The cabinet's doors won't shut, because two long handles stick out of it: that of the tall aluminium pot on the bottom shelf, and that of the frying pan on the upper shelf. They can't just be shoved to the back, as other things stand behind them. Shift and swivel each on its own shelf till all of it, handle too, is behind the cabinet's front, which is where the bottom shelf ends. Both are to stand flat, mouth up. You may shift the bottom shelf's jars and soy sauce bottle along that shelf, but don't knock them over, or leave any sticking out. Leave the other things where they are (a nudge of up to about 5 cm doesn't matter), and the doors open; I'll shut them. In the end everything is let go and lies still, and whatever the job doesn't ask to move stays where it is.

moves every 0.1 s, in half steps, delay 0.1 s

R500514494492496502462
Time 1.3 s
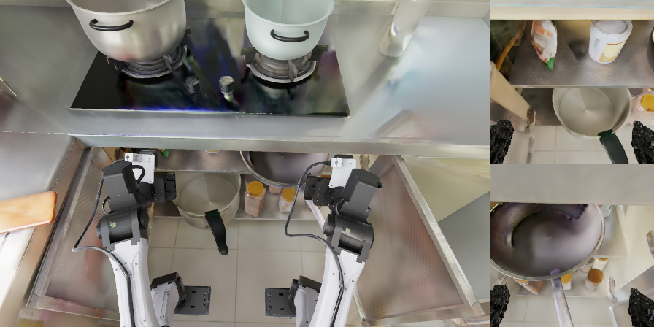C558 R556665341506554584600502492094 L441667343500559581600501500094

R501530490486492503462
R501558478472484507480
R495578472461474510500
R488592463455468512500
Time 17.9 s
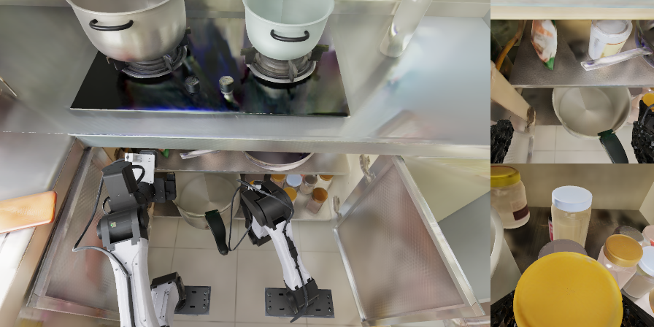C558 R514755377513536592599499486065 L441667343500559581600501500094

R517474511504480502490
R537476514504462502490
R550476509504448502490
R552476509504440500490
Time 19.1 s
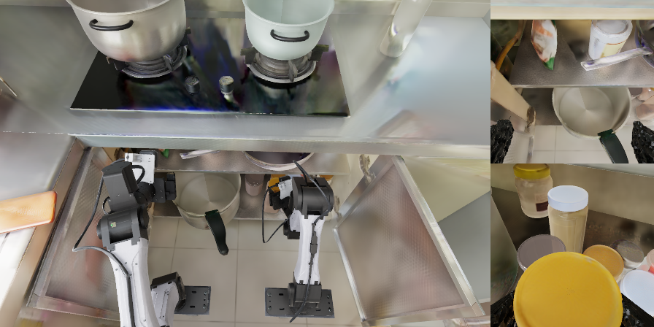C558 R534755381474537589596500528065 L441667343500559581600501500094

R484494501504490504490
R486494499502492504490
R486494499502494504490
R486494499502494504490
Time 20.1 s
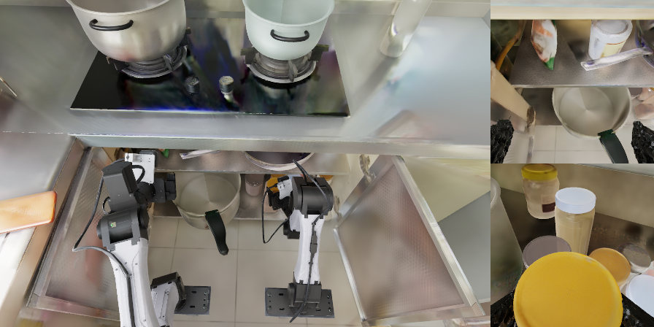C558 R533755380470536588595501532065 L441667343500559581600501500094

R498494502
R500494502
R502496502
R502496502
R502496502
R502496502
R502496502
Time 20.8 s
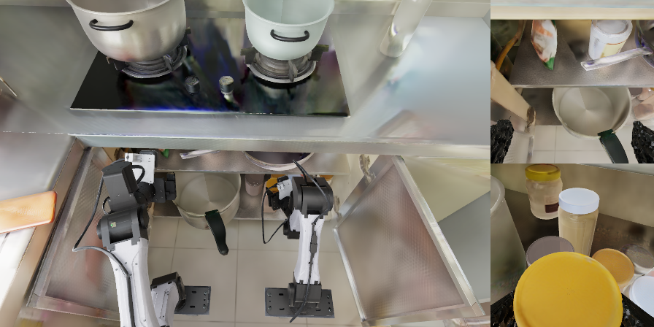C558 R532755380469536588595502532065 L441667343500559581600501500094

R502496502
R502496502
R502496502
R502496502
R502496502
R500496502
R502496502
R502496502502502498514 L510520493494498498476
R502496502502502498510 L521542487488496497476
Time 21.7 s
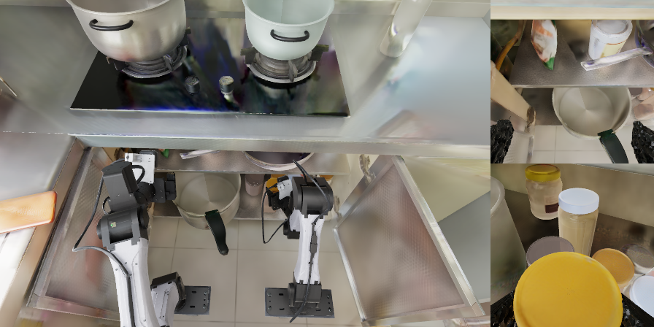C558 R532755380469536588595502532066 L441668343500559581600501500089

R502498502502502498518 L540580472478490495487
R502506498498502498510 L548608458470484492500
R509500480496502498506 L549622450464476492500
R518494461494502498500 L541626450462470494500
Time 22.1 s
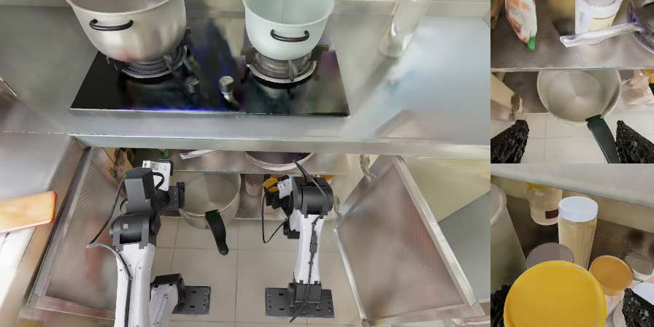C558 R532753381469533589595502532085 L452682339505569572600497497070

R528480431492502496500 L535628452462466494500
R537462412492500496500 L531628452462464494500
R541440412494496494500 L531626452462464496500
R541432414492490492500 L534626454462464496500
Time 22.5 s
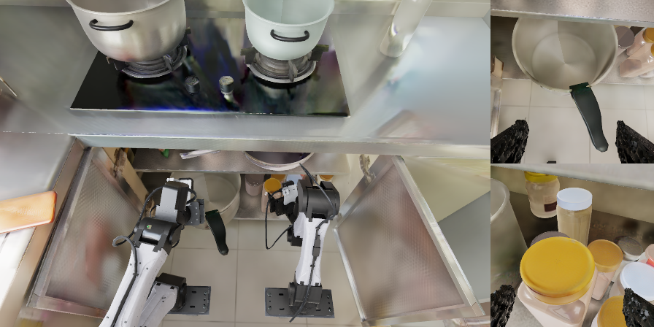C558 R538747370472535589596503529085 L462701332503582557600493505070

R541436410486486491500 L538628456462464496500
R539452398476484493500 L540626460466464496500
R530476387468482494500 L546618468472466493500
R520498381460480498500 L550616473474466491500
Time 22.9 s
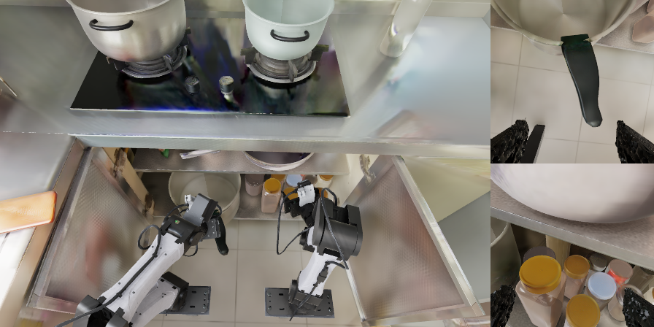C558 R548728363474530592596495529085 L470720325499593536599496514070

R500528390456480504500 L551608477476468491500
R487546401455480510500 L557604477479472489500
R474556429459482512500 L549576485485476487500
R473548450469486512500 L539552490491482487500
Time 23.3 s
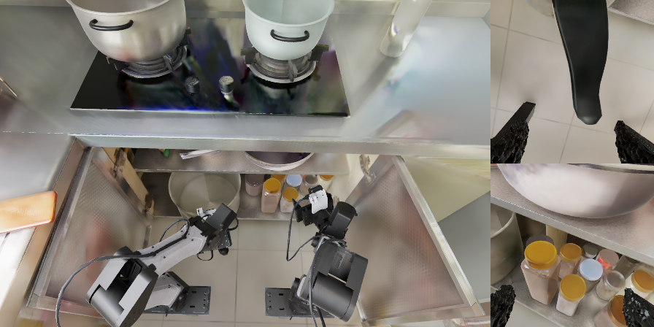C558 R554723353473538588594493532085 L477738320496598520597499525070

R474534467480488509500 L524522499497486490500
R479522475486490507500 L512512497498492494500
R483518479488492505500 L502508492498494498500
R485514481490494505500 L497508490
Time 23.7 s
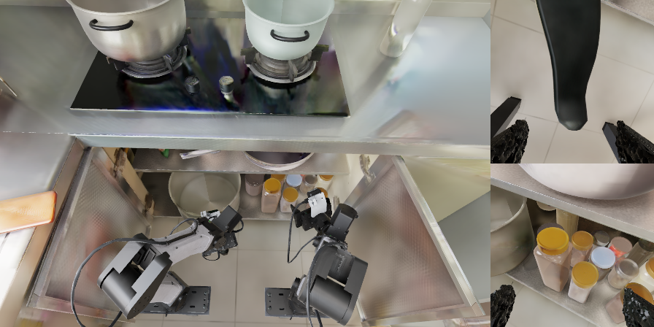C558 R552726350468544584593498536085 L481742321500598519595494531070

R489512483492496506500 L495510490
R493510488492496506500 L493510488
R494510492494498504500 L495508490
R496506494 L496506492
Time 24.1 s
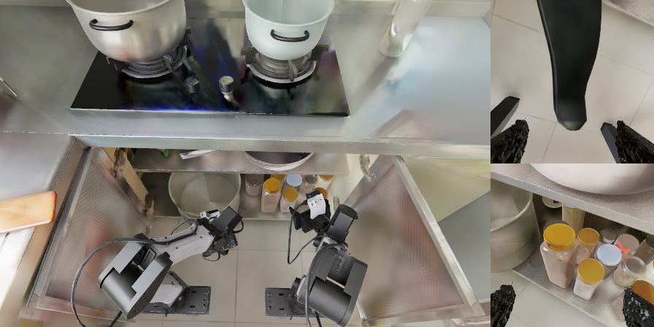C558 R551727348466546582592500538085 L481743320500598519595494532070

R496504496 L496504496
L496502496
L498502498
hold
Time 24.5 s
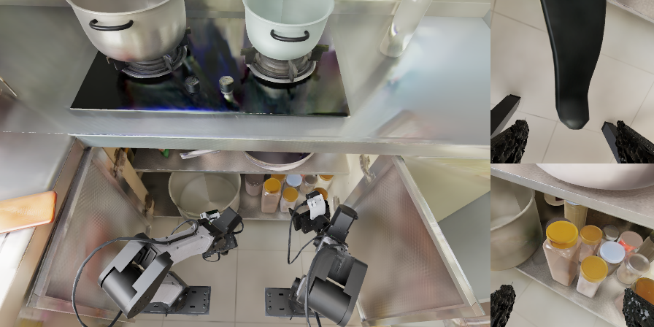C558 R551727348466546582592501538085 L481743320499598518594495532070

hold
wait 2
L502526504
L505554510
L507572516500500500492
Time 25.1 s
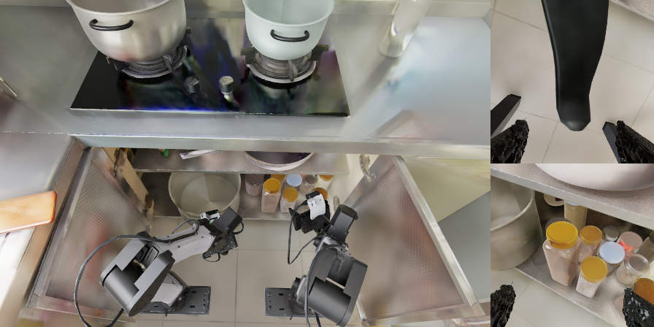C558 R551727348466546582592501538085 L480747319497599515595497532070

L513570525504500496492
L520542533511500491490
L516524531511500491493
L513506527510502493470
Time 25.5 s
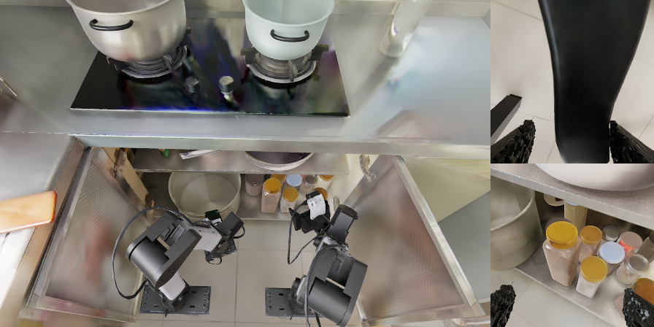C558 R551727348466546582592501538085 L481757320497599514594498533057

L507500520508502494473
L501500514506502498486
L499500512504502500488
L499500512504502500488
L499500512504502500488
L497486518
L495474522
L486466537
